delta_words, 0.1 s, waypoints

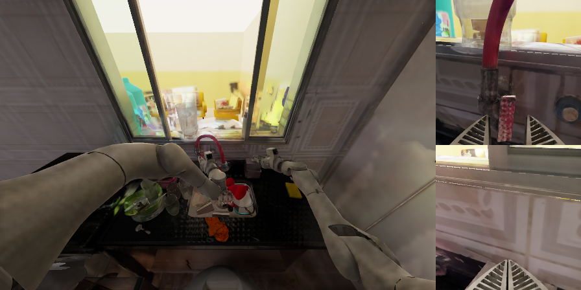R 276 573 712, -35 41 84, 92 0 38, 0. L -107 548 692, -34 26 90, 94 -1 35, 38. Base. Camera 743, 0 55 84, 100 0 0

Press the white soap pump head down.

R up 21 near 3 tipnear 1 open 8 L right 0 tipaway 0 close 1 B500500500
